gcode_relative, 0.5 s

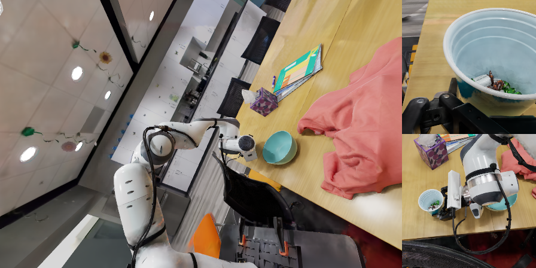R 656 149 52, 51 70 -50, 81 -59 1, 80. Camera 80 -564 568, 56 80 -22, 24 -42 -88

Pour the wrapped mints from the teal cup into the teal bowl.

G91 G1 X-52.5 Y-40.7 Z66.9 A10.1 B8.4 C-11.9 S80.7
